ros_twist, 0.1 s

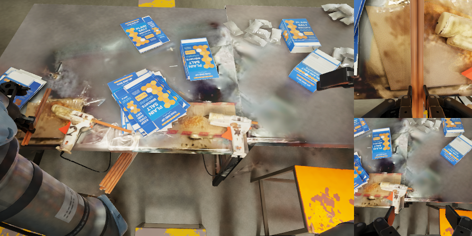R 371 -362 405, 45 0 -89, 0 -100 -1, 87. L 443 564 53, -1 -1 -100, -5 -100 1, 21. Camera 77 10 770, 50 -2 -86, -1 -100 1

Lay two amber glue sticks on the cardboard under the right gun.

right_twist: {linear: {x: 0.000, y: 0.000, z: 0.000}, angular: {x: 0.00, y: 0.00, z: 0.00}}
right_gripper: {position: 0.087}
left_twist: {linear: {x: 0.000, y: 0.000, z: 0.000}, angular: {x: 0.00, y: 0.00, z: 0.00}}
left_gripper: {position: 0.000}
